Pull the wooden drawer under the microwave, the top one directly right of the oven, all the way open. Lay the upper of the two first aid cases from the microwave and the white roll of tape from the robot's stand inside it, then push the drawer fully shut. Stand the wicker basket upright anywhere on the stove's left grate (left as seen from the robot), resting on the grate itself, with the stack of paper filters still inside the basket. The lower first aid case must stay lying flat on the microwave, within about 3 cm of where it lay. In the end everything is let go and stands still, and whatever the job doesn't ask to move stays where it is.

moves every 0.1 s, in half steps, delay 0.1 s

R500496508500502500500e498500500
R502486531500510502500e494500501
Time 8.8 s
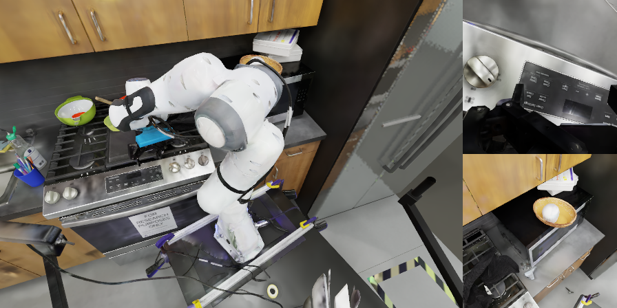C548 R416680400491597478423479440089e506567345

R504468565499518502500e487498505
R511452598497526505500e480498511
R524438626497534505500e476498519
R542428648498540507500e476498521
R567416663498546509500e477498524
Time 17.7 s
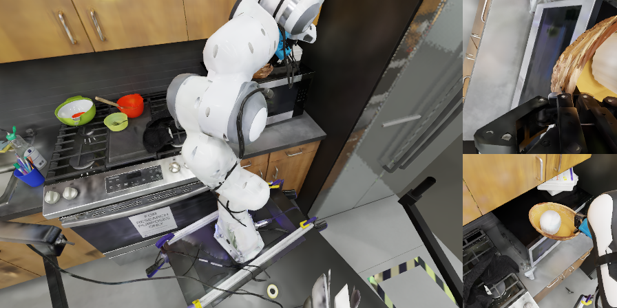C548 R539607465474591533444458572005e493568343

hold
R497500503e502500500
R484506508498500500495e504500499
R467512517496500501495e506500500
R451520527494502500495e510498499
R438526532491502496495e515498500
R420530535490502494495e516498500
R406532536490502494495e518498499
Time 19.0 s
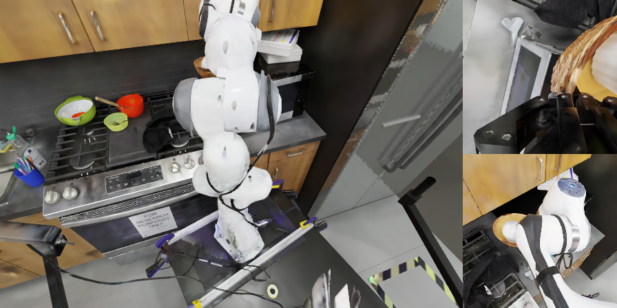C548 R494620479481596521443471577005e499567345

R325540495500498492495e518498512
R318538483502498493495e516498514
R312536468507496494495e515498517
R310536450507496494495e511498518
R308534429510494498495e509498518
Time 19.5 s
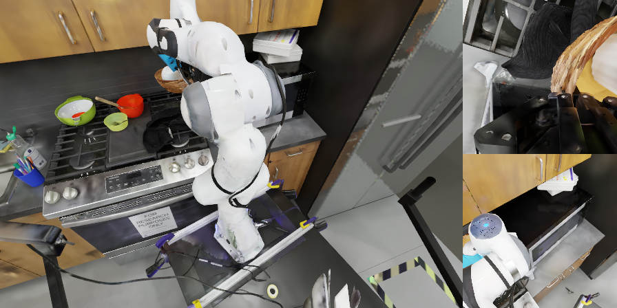C548 R446630474486596522439474574005e503567348

R313532414510492499495e504500517
R323530397511492503495e502500516
R333528382510492506495e500500515
R345524370508490508495e498500515
R361524362506488509495e495500514
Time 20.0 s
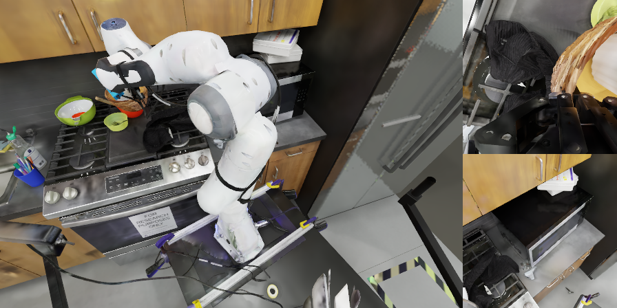C548 R402637450482594528434467568005e503567352

R377520360506488509495e493500512
R397520363504490509495e492500508
R415516369504490509495e493500506
R430514380502490510495e495500505
R445512392502492510495e497500505
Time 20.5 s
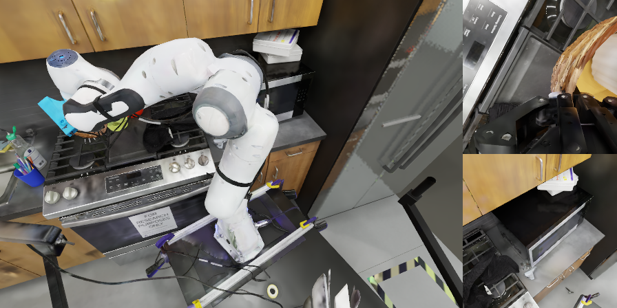C548 R369642409470591529430459559005e501567354

R461510413502492508495e497500503
R474508440501494506495e499500502
R486504469e499500502
R496502491e499500502
hold
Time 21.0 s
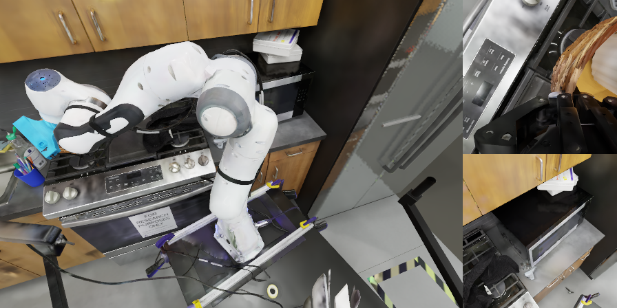C548 R361644392464589528430455555005e501567355

hold
hold
hold
R485518514
R473536530
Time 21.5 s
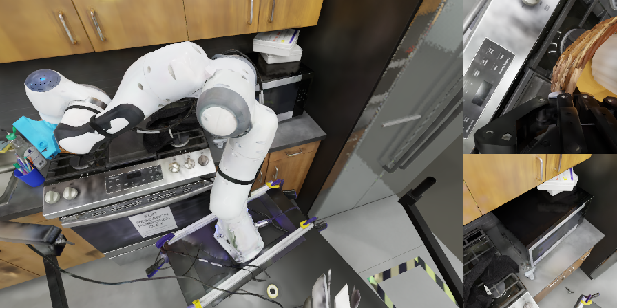C548 R361644392464589528430455555005e499567355

R460550539
R460546537
R465540534
R465542534
R464544536
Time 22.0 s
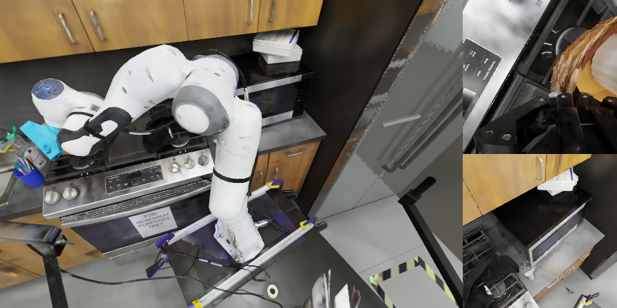C548 R353656401464589528430455555005e488568358

R462544537
R464542536
R464544536
R465544534
R465544534
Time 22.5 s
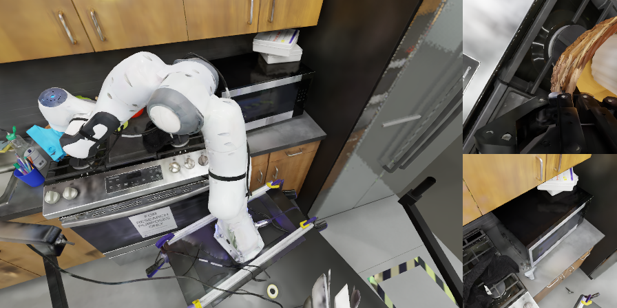C548 R344667410465589528430455555005e475572362

R478524520
R481522515
R483524515
R480534520
R485522514
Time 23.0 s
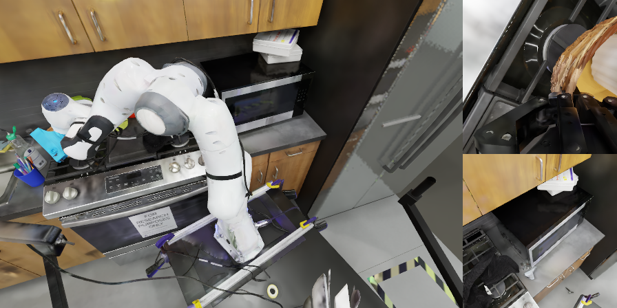C548 R338675415465589528430455555005e467576365

R495514503
R501514498
R502524500
R498520500
R499514502
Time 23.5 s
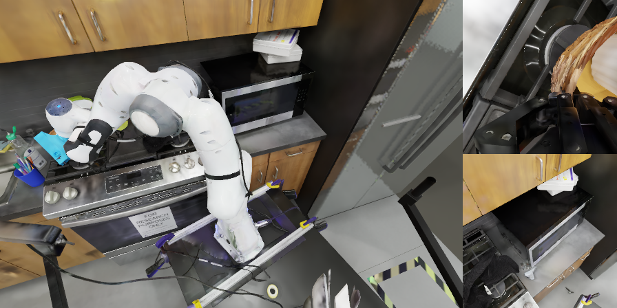C548 R337680416465589528430455555005e463578367

R500514500
R500516500
R498514500
R499506502
hold
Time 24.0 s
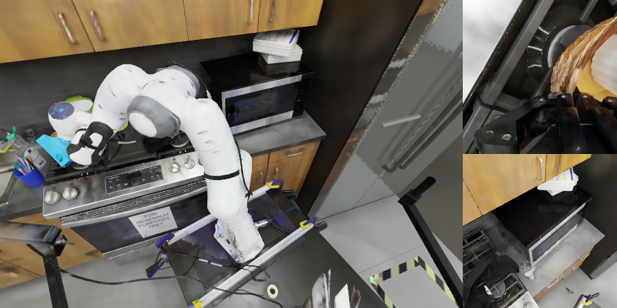C548 R337684416464589528430455555005e461579367

hold
hold
hold
R500502500500500500540
R500500500500500500540
R500500500500500500537
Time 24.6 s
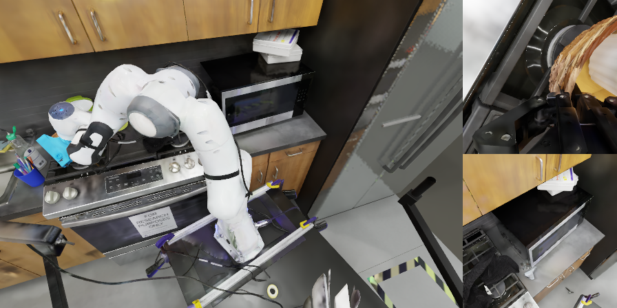C548 R337683417464589528430455555012e462579367

R502500500500500500528
R514472490500500500519
R526442481500500500510
R536422472500500498486
R536426472500500498485
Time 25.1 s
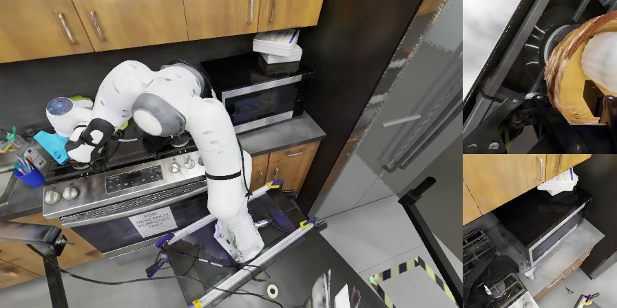C548 R339675415464589528430454555043e466576365

R531436476498500499460
R531436477498500499469
R521460484500500498471
R508490492500498500479
R498512500500500500489
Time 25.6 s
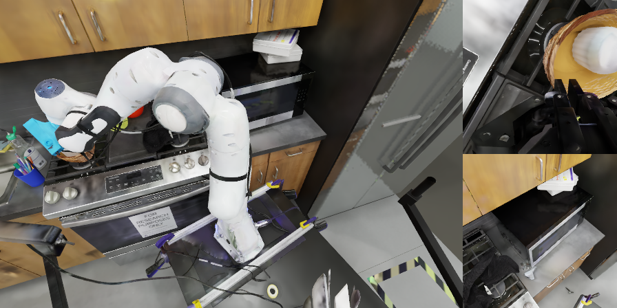C548 R346660410464589528430455555006e479570361

R499506502
hold
hold
hold
hold
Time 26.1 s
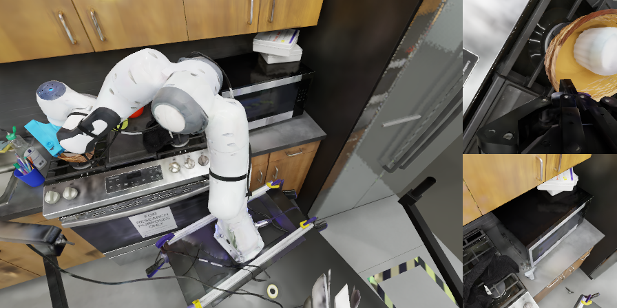C548 R346661410464589528430455555000e479570362

hold
R506500507e502500501
R522500529498508499500e509498504
R551502563494516500500e520494505
R579502591492524500500e533492506
R606504607491530498500e542490504
R629506618489538499500e548490500
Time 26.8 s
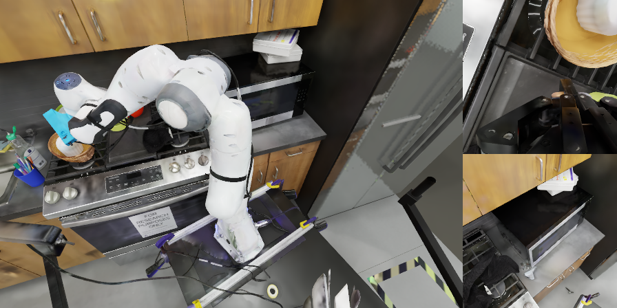C548 R358662425469591529439458567000e483569362

R653506622485544500500e552490495
R675508620486548502500e558490485
R695510607484550502500e557492473
R709514589485554504500e555494463
R719516572483556506500e550496452
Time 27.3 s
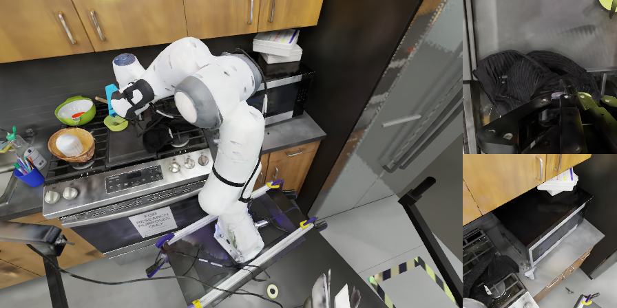C548 R403664456482594528475468592000e496567359

R723518550484556508500e543498443
R719520526484558508500e531502436
R713522503486558510500e521504430
R700524482486558512500e508508428
R685526465489556513500e496512427
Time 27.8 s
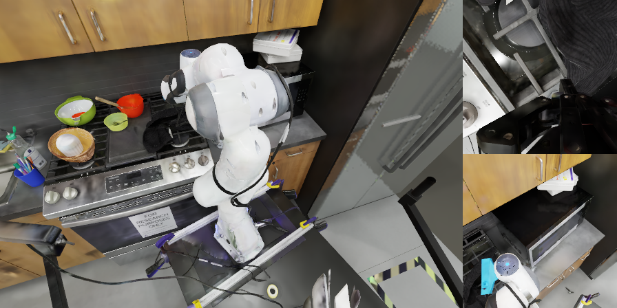C548 R456669466488597522525482595000e505567347

R668526453489554513500e482514430
R647526444491550513500e471516435
R625524441493548512500e465516443
R606522440495544512500e460518450
R585522443497538511500e460516459
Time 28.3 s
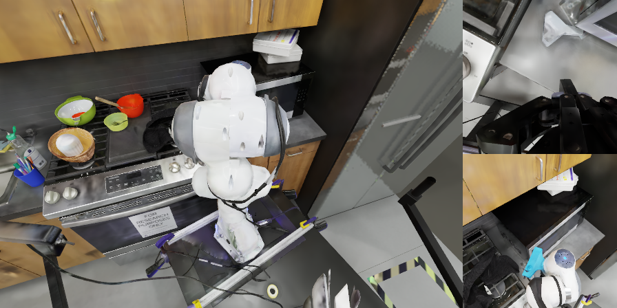C548 R502676452487597518573497569000e500571329

R568520450498532509500e462516466
R549516458500524508500e467514475
R531510469500518506500e475510484
R516504483499510504500e485506491
R503502495e495502497
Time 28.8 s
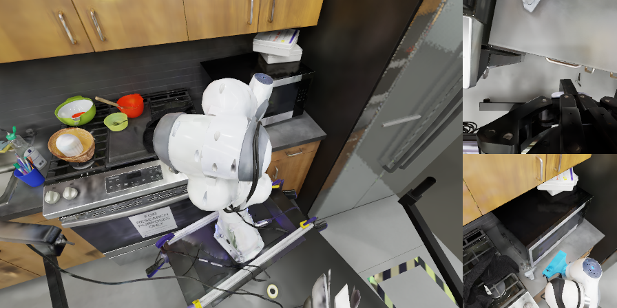C548 R516680441484597520587504549000e492574322

hold
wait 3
R507528502503502503500
R513554503506506509500
R519574503509508512500
R518568506509506510500
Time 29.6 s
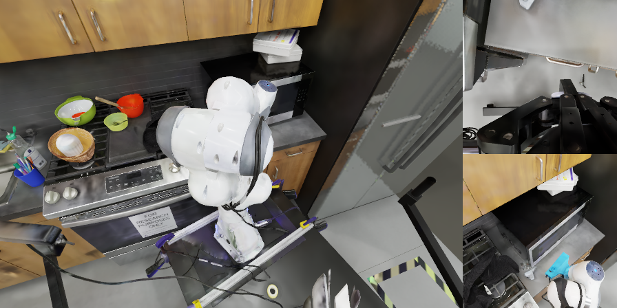C548 R518687441481596522589507545000e494572326

R515562509509506510500
R514566507509506510500
R516568506511506510500
R516566506509506510500
R515564509511506512500
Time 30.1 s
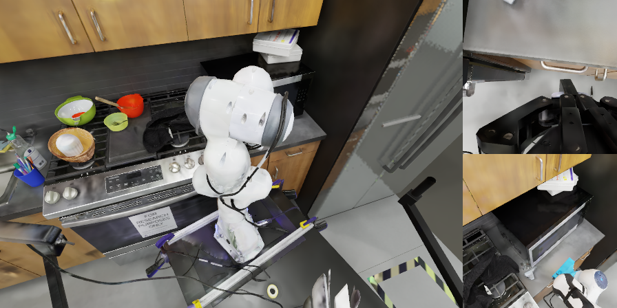C548 R522705441474592530591512541000e505568343

R513564511513504511500
R510566514517504508500
R506568515518502508500
R503568518522502507500
R504568515524502506500
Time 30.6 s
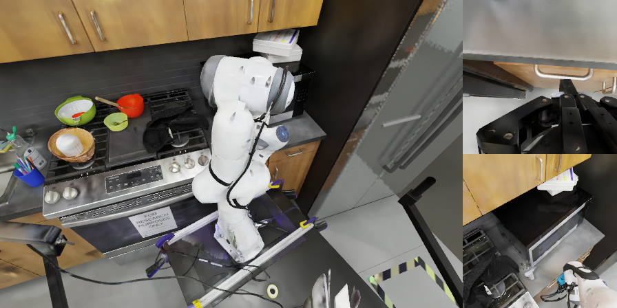C548 R524721443467585542591516539000e510569369

R497562519522500505500
R493560522518500506500
R492550525511500503500
R489544523e497536563
R488530526e500524539
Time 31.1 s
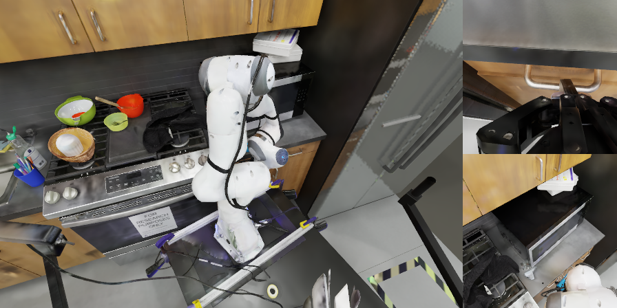C548 R522737448464576554590514541000e504579397

R491524523
R493522514
R494512510
R496510509
R498508509
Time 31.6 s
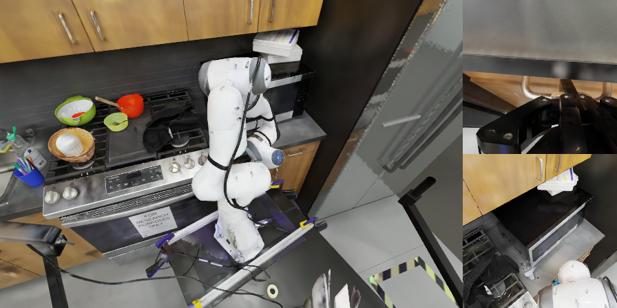C548 R520742452464576554590514541000e503583404

R494514510
R496512509
R496510509
R496510509
R497508505
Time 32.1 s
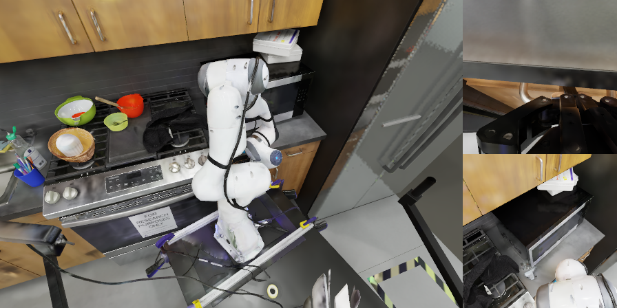C548 R518745454464576554590514541000e502585406

R499504502
hold
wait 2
R508504482486500495500
R515510461471500491500
R520514439459500486500
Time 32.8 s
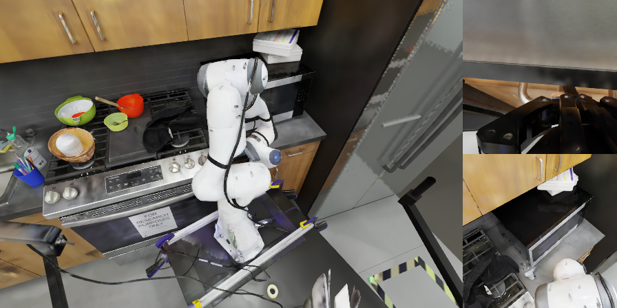C548 R519746453465579550590514540000e501586407

R523516430459500486500
R525516421466500490500
R524512417473498492500
R516506442484500496500
R517500446486500495500
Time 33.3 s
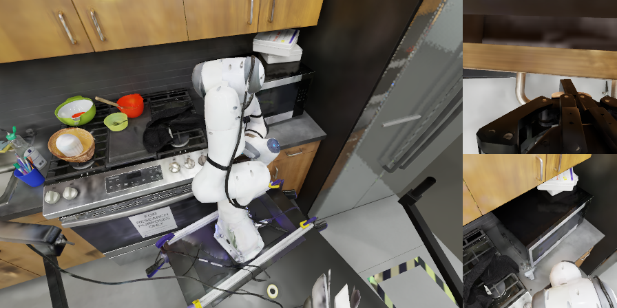C548 R523748439473592528592516536000e499584404

R519498444484500496500
R519470446484500496500
R513446462489500497500
R503426487
R499426490496500499500
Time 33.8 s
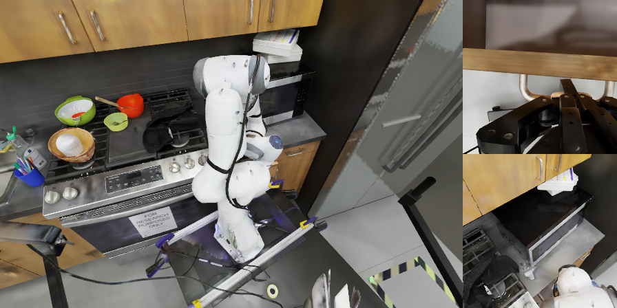C548 R527742427476595517592517534000e502577393

R500434492491500498500
R500432500491500496500
R490452527486500493500
R485470545480500493500e501496481
R480486565475500492500
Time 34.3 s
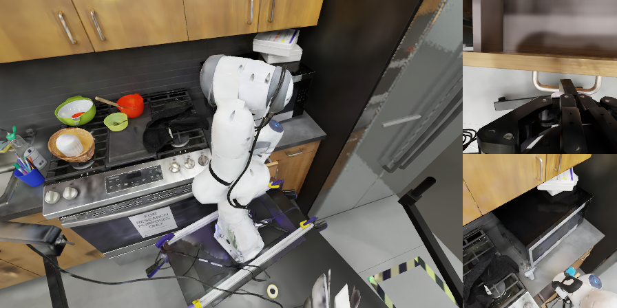C548 R526727430478597511593517533000e509568370

R480496567475500492500
R491524546482500494500
R495548528486500495500
R501568506495500497500
R503568497
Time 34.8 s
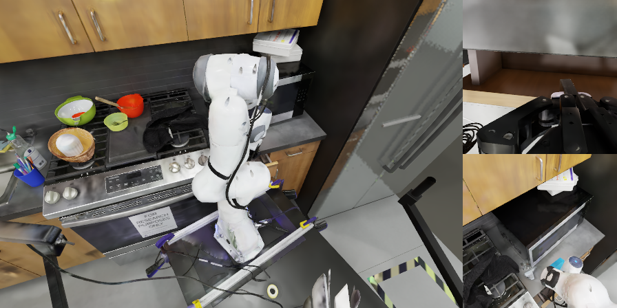C548 R522732441483598494594518530000e504572383

R512540468
R521518447
R523498436
R500500500
R500500500
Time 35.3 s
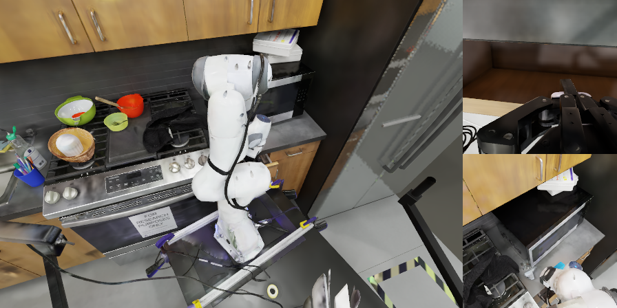C548 R524739435484598495594517530000e502576392

R486502533
R496508493
R509500494
R503496503
hold
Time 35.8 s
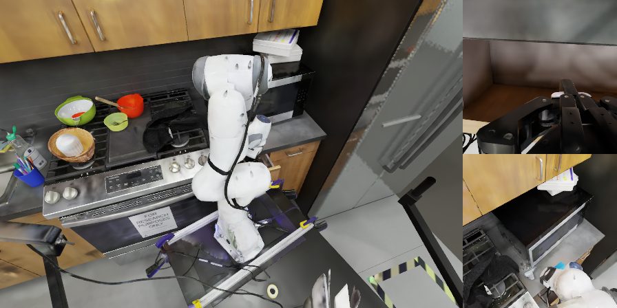C548 R524739437484599495594517530000e502576392

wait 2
R505500486
R510498475
R514498465
R515498469
R513500470
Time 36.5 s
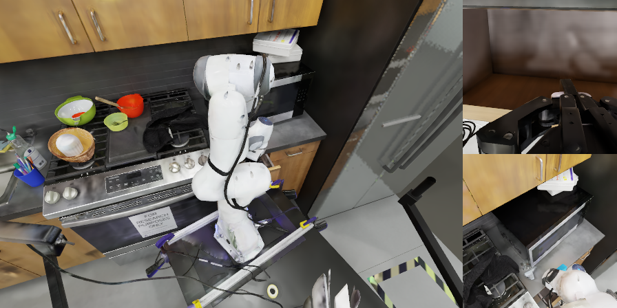C548 R525739432483598494594517530000e503575390

R513500470
R518500458498500499500
R521500447
R522500449
R520500456
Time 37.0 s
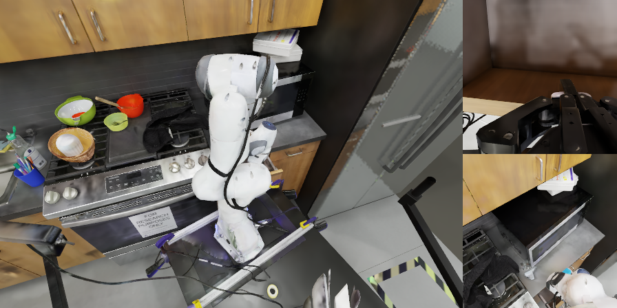C548 R528739423484598494594518530000e505574387

R516500465
R511500479
R510502483
R508502483
R509502479
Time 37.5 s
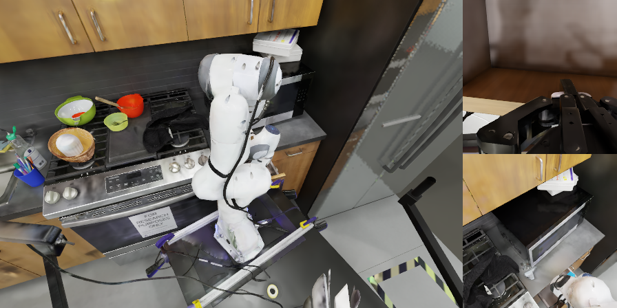C548 R531739417484598494594518530000e506573385

R508502482
R508500483
R508500483
R509500479
R508502482
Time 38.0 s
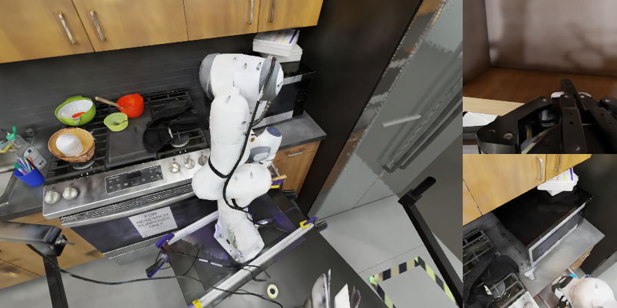C548 R532739414484598494594518530000e507572384

R506502490
R506502490
R506502490
R506502490
R506502490
R506502490
R506502490
R506502490
R506502490
R506502490
R506502490
R506502490
R506502490
R500494502
R497488513
R503444514502502501515
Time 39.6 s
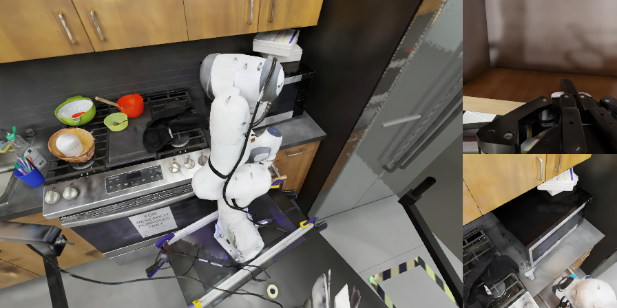C548 R532738414484598494594517531000e508571379

R511406510503502503515
R526374495508502508540e528474264
R538362488511500510540e500494258
R534408487505500505540e486506349
R512472491500500502540
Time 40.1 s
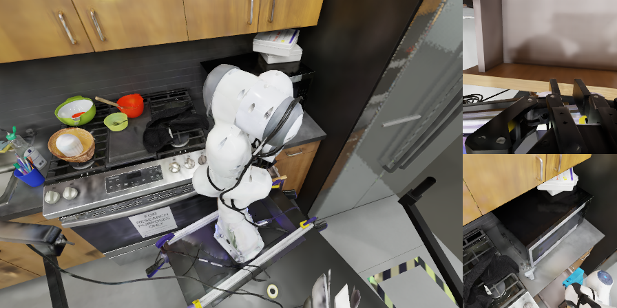C548 R536715415478598500593520531027e511568345

R495520505496500499531
R501510506500502498522
R503494503502500500513
hold
hold
